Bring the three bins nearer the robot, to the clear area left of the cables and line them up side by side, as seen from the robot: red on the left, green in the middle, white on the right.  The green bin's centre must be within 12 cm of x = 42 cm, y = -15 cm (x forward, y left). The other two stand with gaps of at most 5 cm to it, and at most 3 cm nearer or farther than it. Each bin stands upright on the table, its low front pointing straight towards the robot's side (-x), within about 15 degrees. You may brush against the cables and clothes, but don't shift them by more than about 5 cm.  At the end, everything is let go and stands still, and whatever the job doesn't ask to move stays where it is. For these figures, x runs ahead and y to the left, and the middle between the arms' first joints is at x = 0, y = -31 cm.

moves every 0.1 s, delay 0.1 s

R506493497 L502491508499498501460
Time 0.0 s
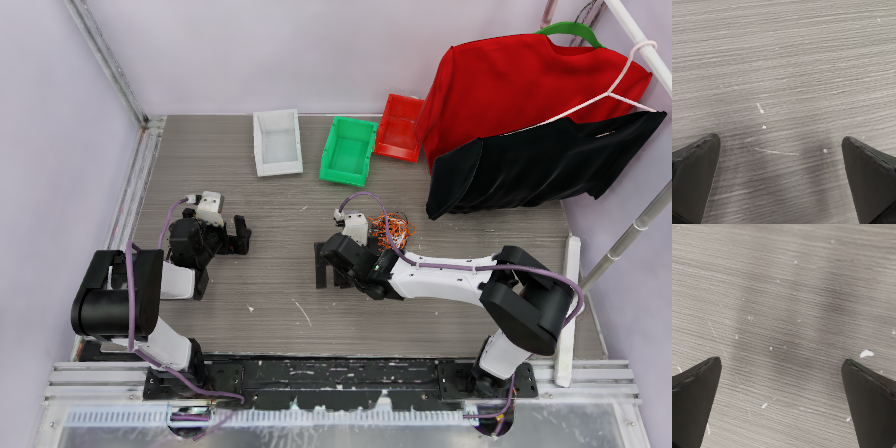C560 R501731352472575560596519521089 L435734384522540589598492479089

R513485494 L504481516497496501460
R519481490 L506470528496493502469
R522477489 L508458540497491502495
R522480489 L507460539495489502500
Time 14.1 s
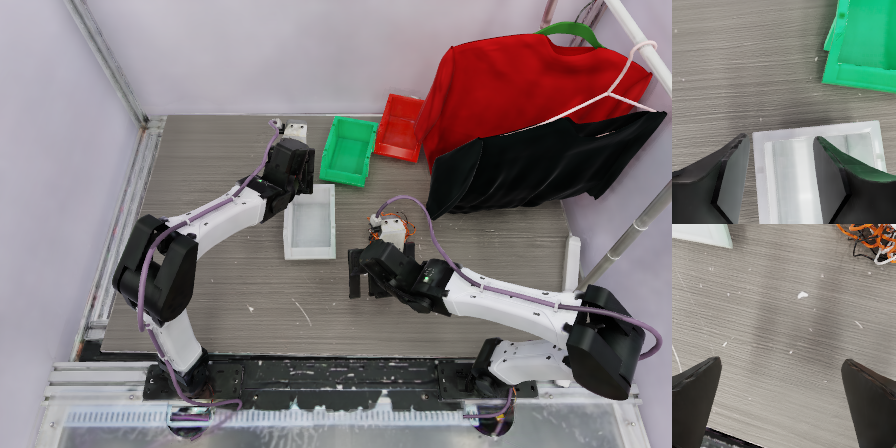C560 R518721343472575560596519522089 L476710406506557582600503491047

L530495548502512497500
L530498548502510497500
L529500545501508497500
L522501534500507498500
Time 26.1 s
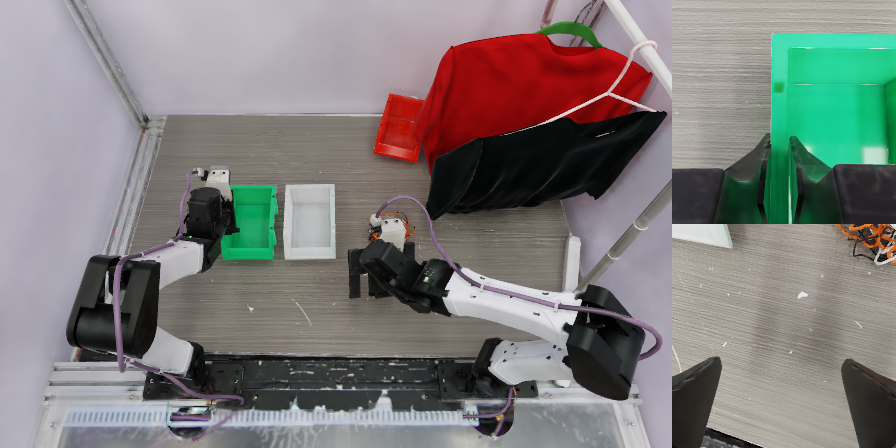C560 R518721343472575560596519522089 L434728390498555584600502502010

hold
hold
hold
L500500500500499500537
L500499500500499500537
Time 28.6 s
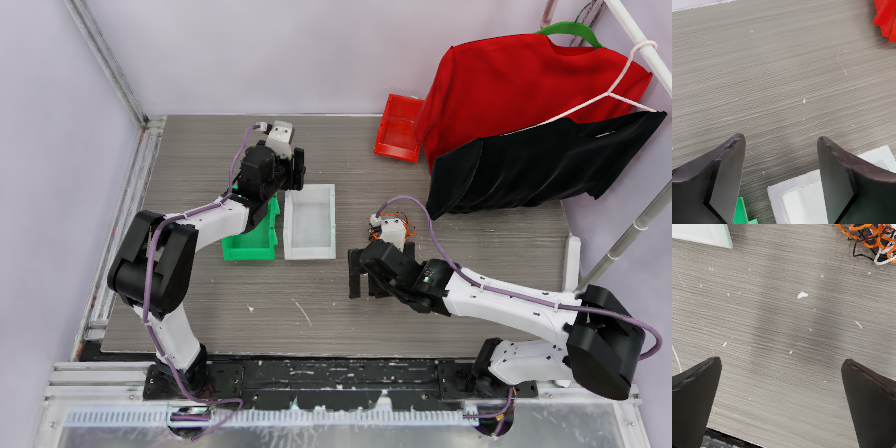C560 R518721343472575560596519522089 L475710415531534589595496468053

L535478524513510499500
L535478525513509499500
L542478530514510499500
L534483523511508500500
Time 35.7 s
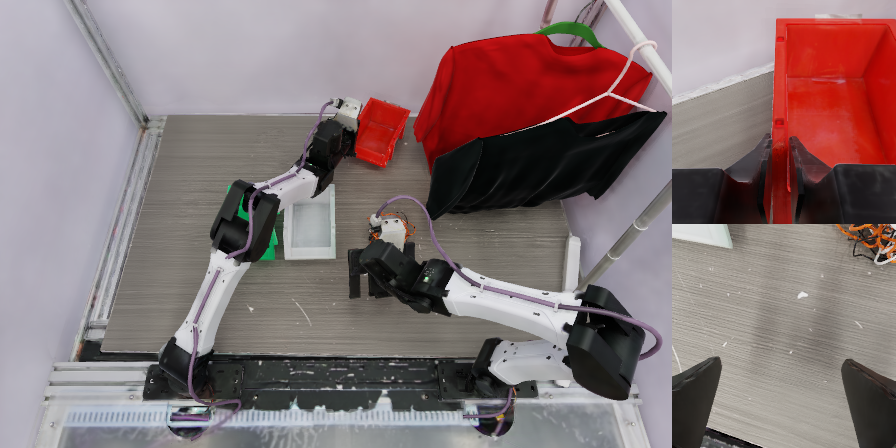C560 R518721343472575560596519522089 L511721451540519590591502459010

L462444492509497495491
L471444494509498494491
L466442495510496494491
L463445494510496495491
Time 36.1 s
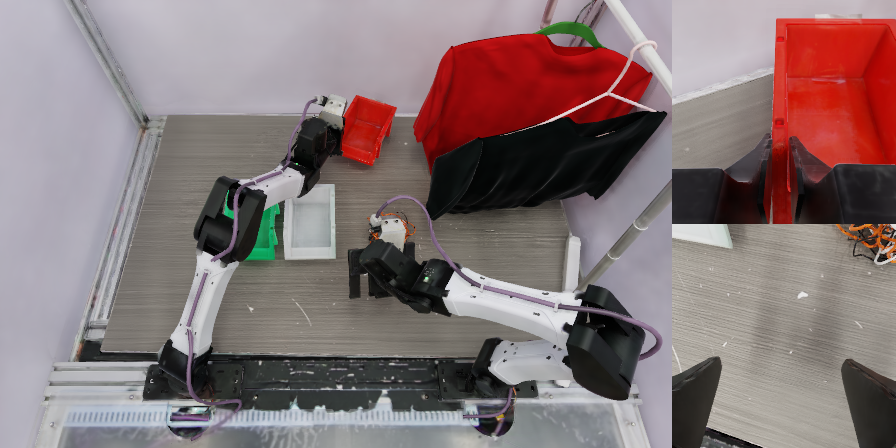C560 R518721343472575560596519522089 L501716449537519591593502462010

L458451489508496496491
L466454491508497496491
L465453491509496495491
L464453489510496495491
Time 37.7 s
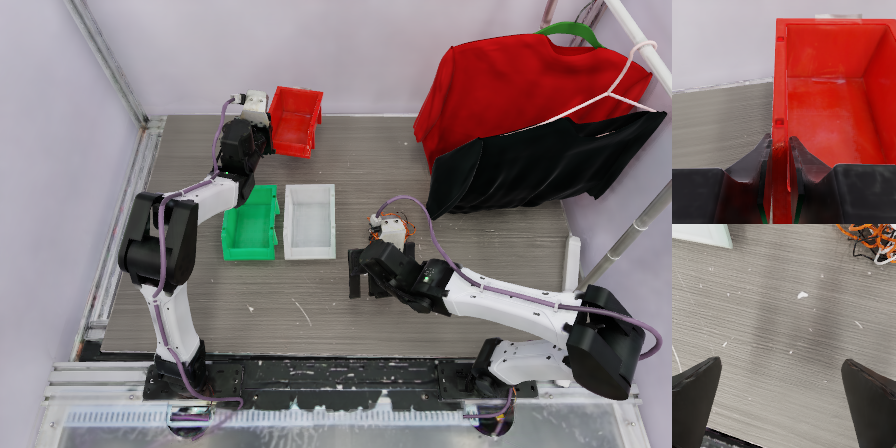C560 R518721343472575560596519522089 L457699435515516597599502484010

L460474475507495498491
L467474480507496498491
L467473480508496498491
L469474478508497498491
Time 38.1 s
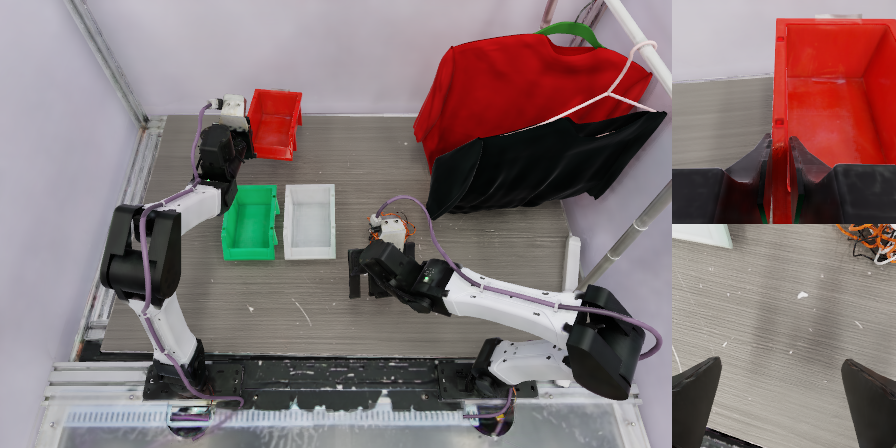C560 R518721343472575560596519522089 L446697430509516598600501490010

L464479472507497498491
L470479477507497499491
L469478477507497499491
L471480476507498499491
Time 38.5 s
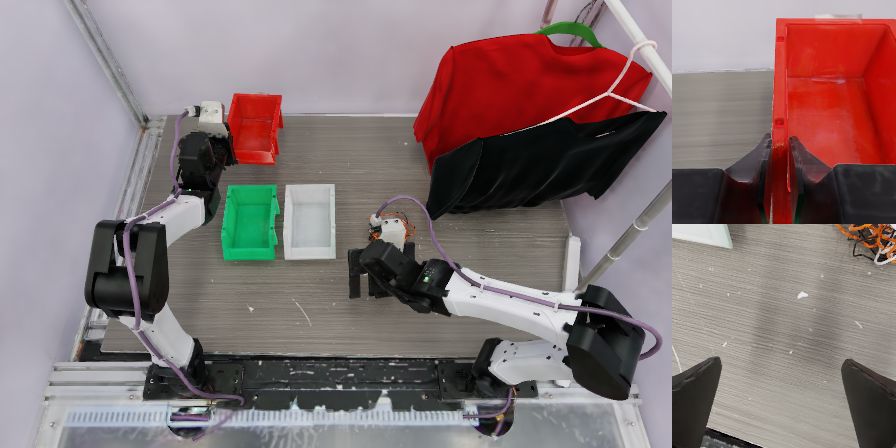C560 R518721343472575560596519522089 L435695424504515599600501496010

L467484470506498499491
L473484475506499499491
L473485475507498499491
L475489473506499499491
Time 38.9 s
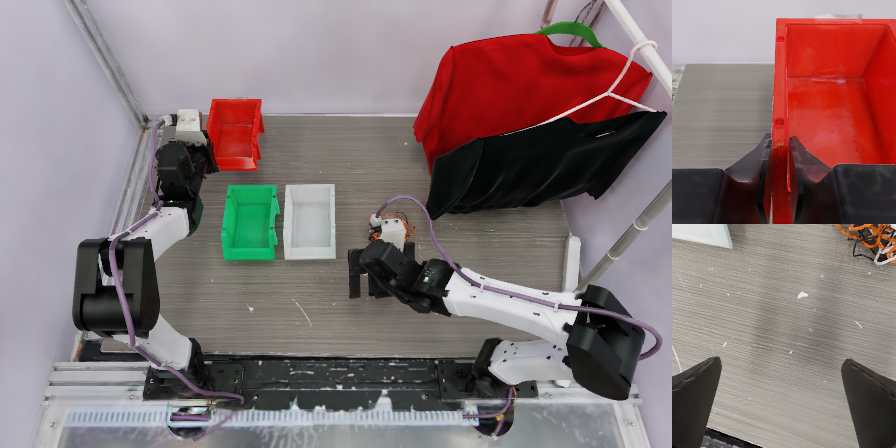C560 R518721343472575560596519522089 L423693416499514599600501501010

L471494467505499500491
L476492473506500500491
L477491473507501500491
L480494472507503500491
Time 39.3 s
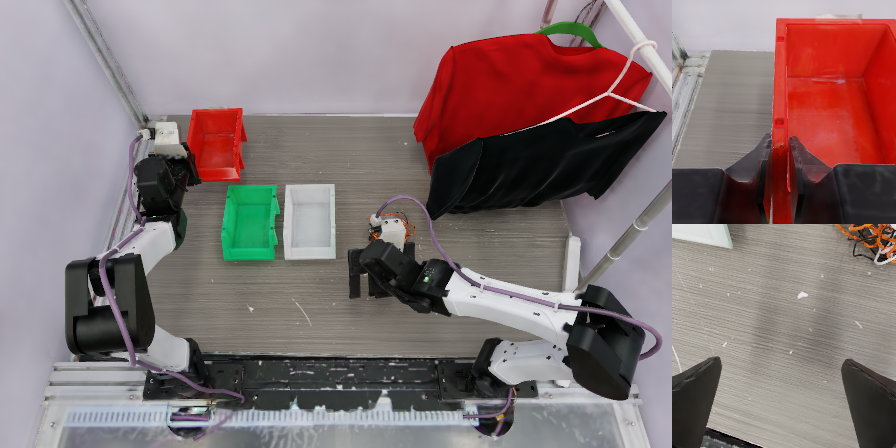C560 R518721343472575560596519522089 L415695409496515599600500504010

L477500466506503500491
L482496472506503501491
L485497472507503501491
L488500471507505501491
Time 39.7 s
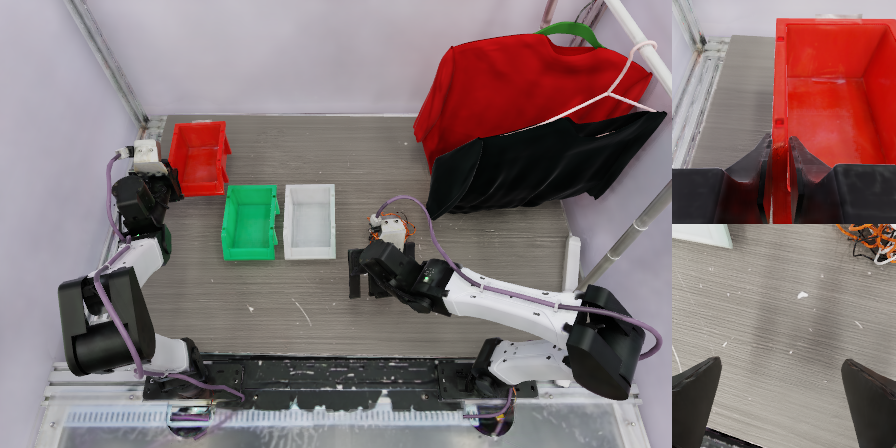C560 R518721343472575560596519522089 L406698401494515599600499506010

L486507465506505501491
L488504472506504501491
L493505473507504502491
L498508473507505502491
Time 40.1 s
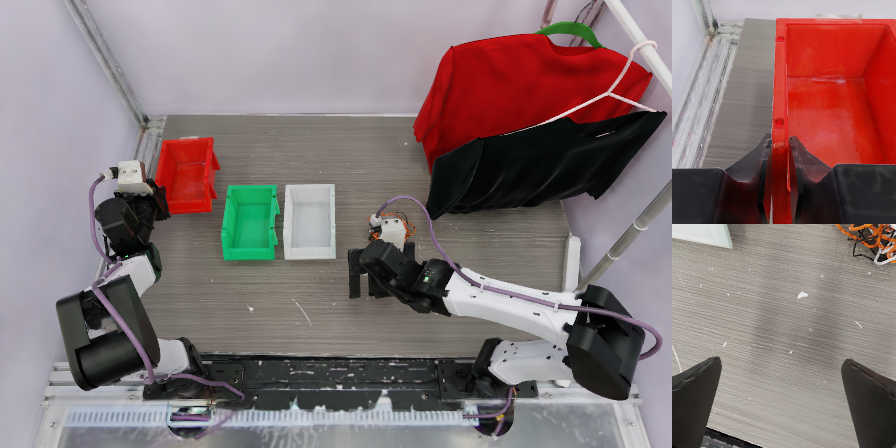C560 R518721343472575560596519522089 L399703392494515599600498506010

L497515467506505502491
L496510473506503502491
L501510475507504503491
L507512478508505504491
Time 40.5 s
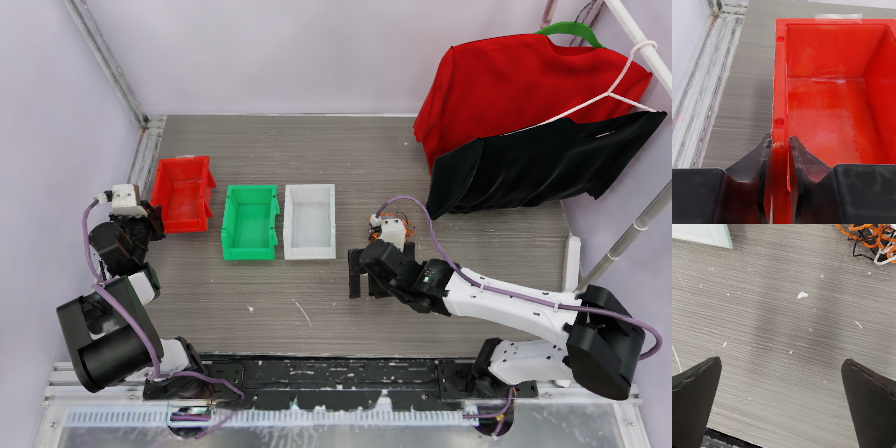C560 R518721343472575560596519522089 L396710383494514599600497506010

L509520477506505503491
L507519479505503503491
L507510485506503503491
L507502489508503504491
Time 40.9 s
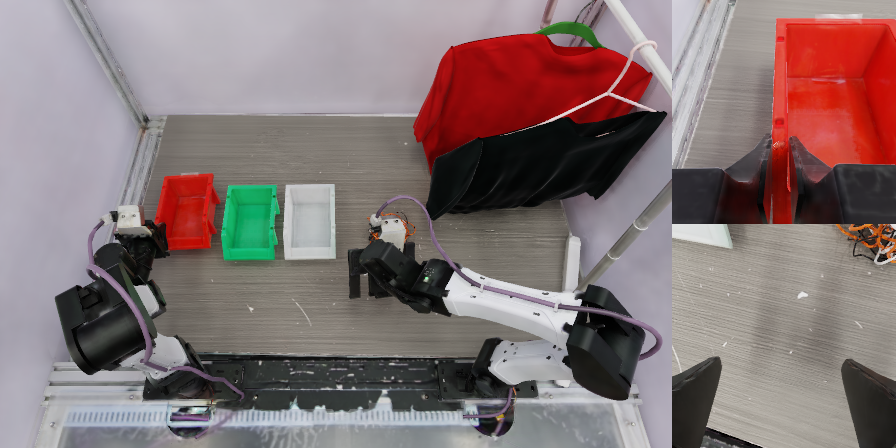C560 R518721343472575560596519522089 L397719377497515599600496504010

L506501491507503504491
L506501491506502504491
L507499492506502504491
L506497492506502503491
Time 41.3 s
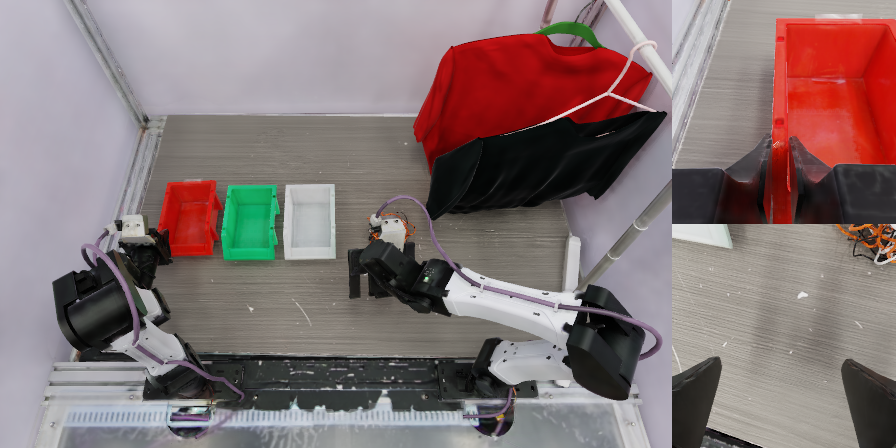C560 R518721343472575560596519522089 L398722375497513599600497503010

L506499493505502503491
L506499493505501502491
L506500494504501502491
L505498494504501502491
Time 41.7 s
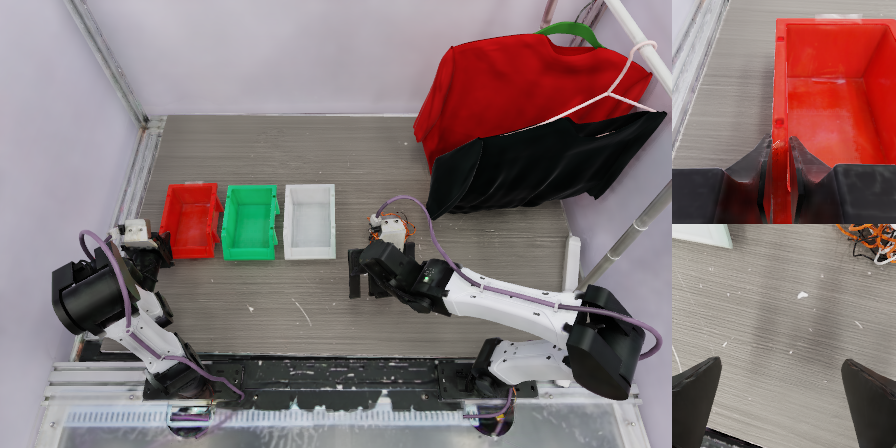C560 R518721343472575560596519522089 L398724375498512599600498503010

L505497494503501501491
L505497494503501501491
L506497494503501501491
L506497494503501501491
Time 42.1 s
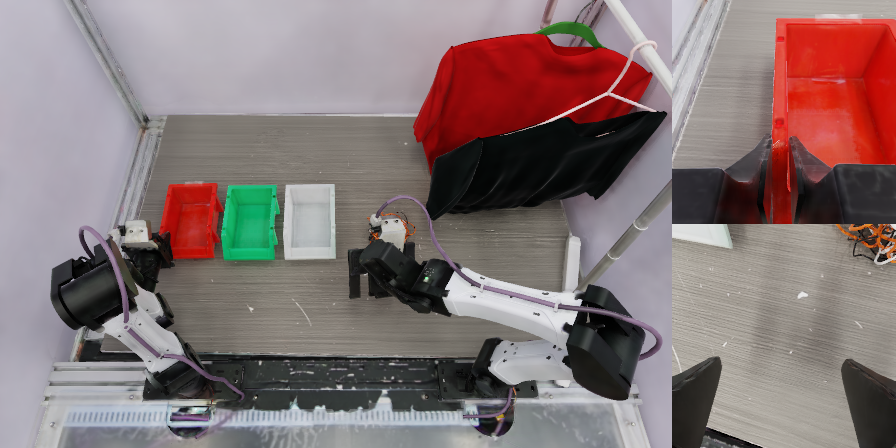C560 R518721343472575560596519522089 L398724375498511599600498503010

L506497494503501501491
L505497495503501501491
L504497497
L502497498
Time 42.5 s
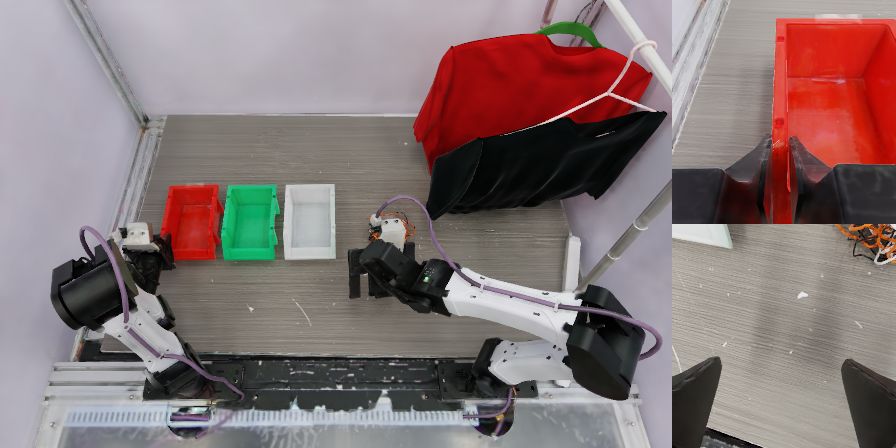C560 R518721343472575560596519522089 L399724374498510599600499502010

L501497499
L500497500
L500497500
L499497501
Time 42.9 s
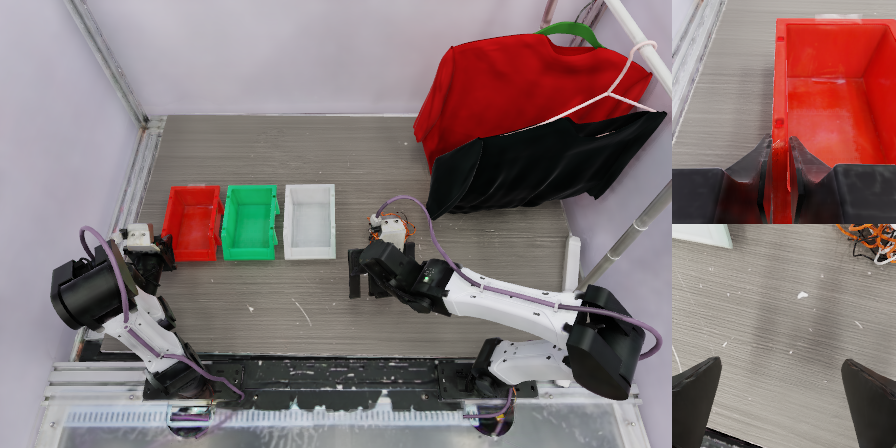C560 R518721343472575560596519522089 L400724373499510599600499502010

L499497501
L499497501
L499497501
L499497501
L499497501
L498496501501500501537
L499496501501500501537
L499487501501500501533
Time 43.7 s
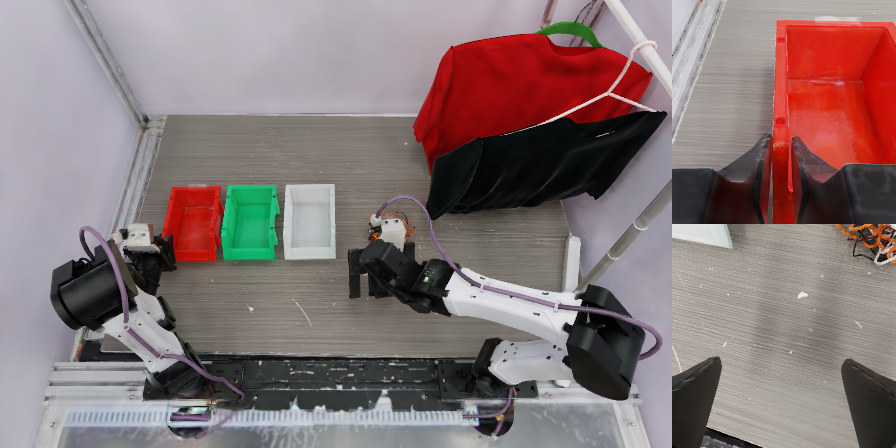C560 R518721343472575560596519522089 L400724373499510599600499501029

L499478500
L500464496
L501466491494500495500
L501479486487499491500
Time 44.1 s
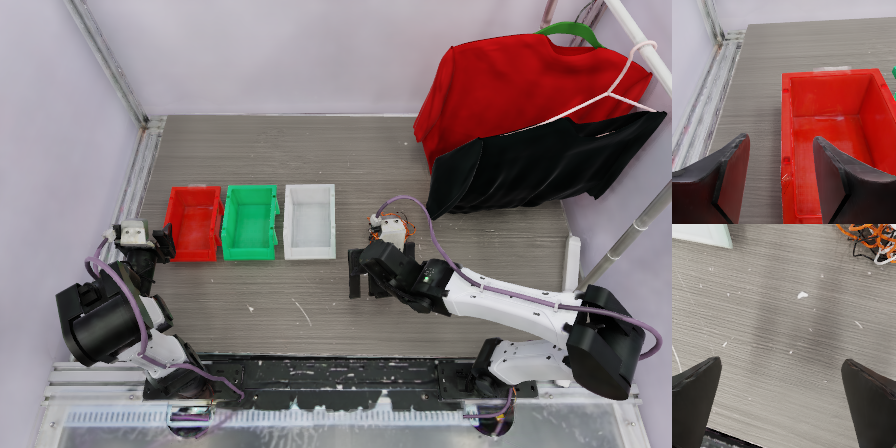C560 R518721343472575560596519522089 L399704372499493600599510502046

L500493484482500487500
L501522488478500483500
L501536493477500483500
L503544497479500483500
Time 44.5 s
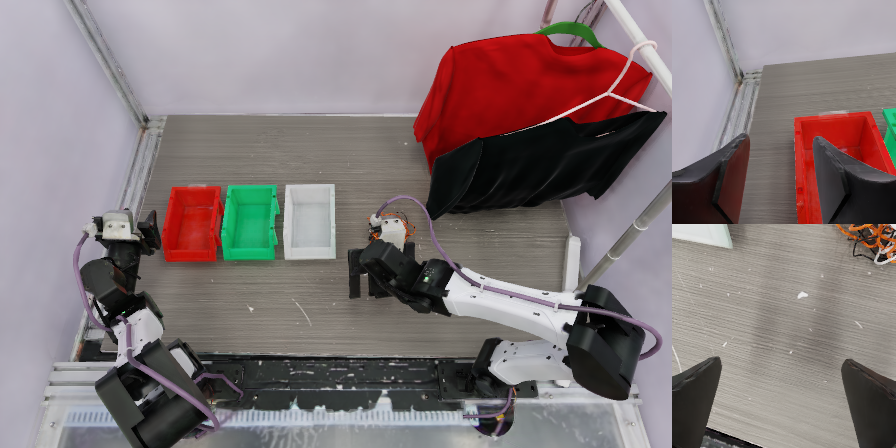C560 R518721343472575560596519522089 L399691369498491600599513503046

L502538499482500486500
L501528499486500489500
L500524500488500491500
L500521500489500491500
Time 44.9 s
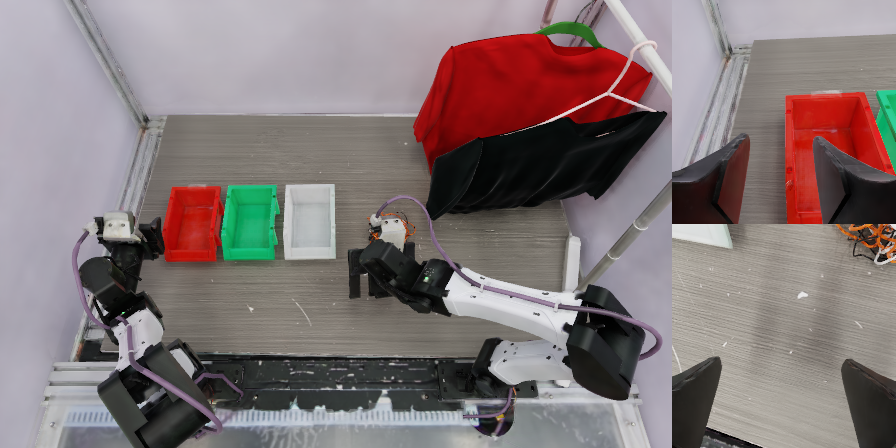C560 R518721343472575560596519522089 L399697369498499600600507502046

L501520500490500492500
L501519499491500493500
L502518498492500494500
L501516497493499495500
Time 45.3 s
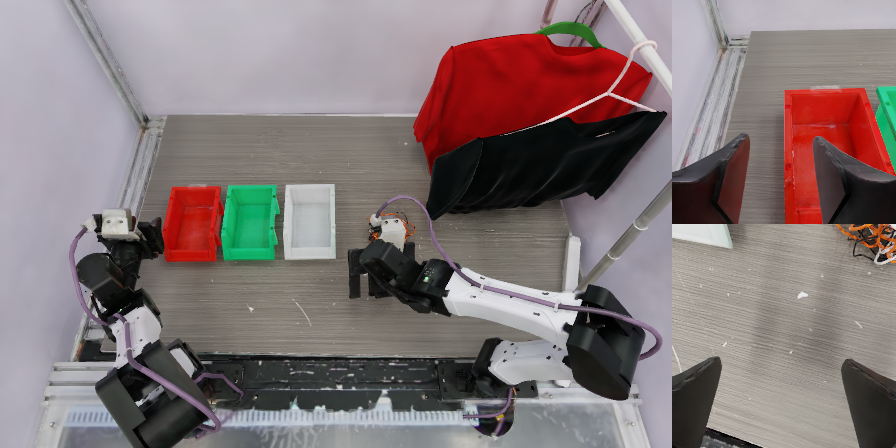C560 R518721343472575560596519522089 L399698369498503600600504502046

L501512498495500496500
L501508498496500497500
L499505499
hold
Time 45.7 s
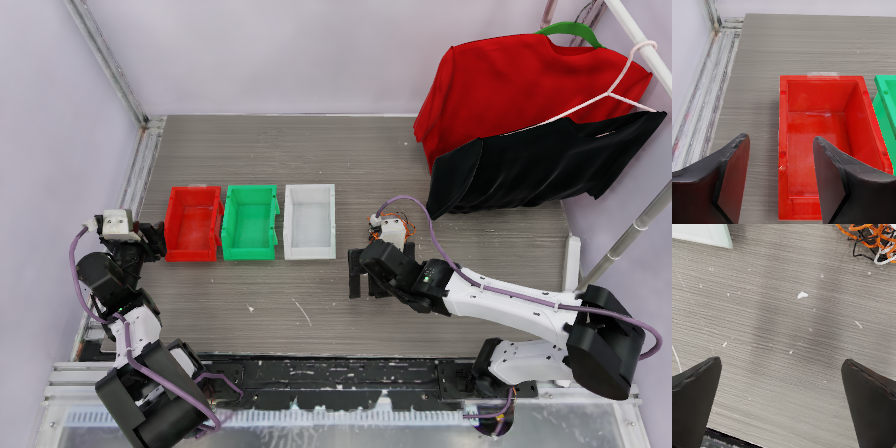C560 R518721343472575560596519522089 L399702368499509600600499502046

hold
hold
L500498500
L500498500
L500498500
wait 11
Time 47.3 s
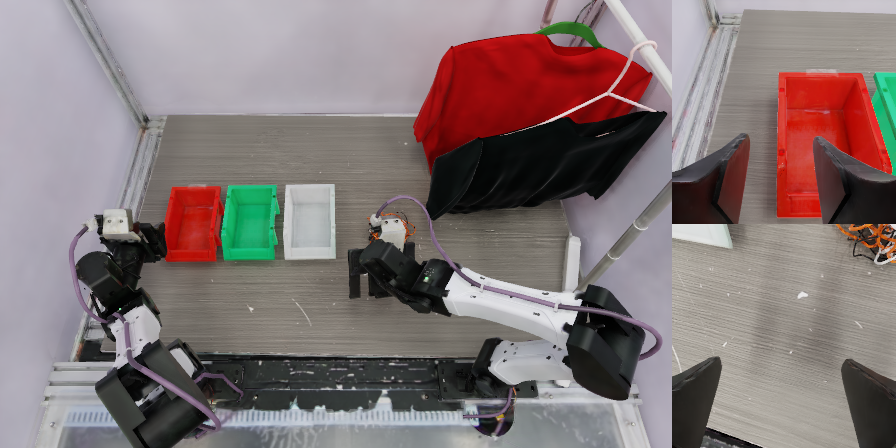C560 R518721343472575560596519522089 L399702368499509600600499501046

hold
hold
hold
hold
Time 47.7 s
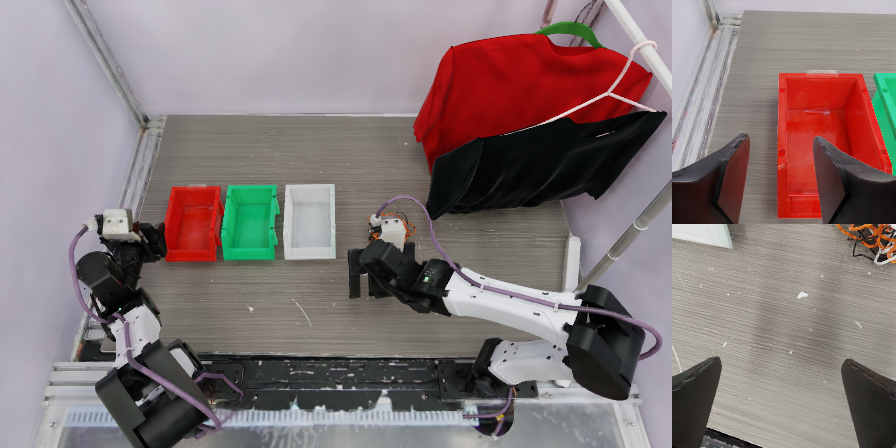C560 R518721343472575560596519522089 L399702368499509600600499501046

done
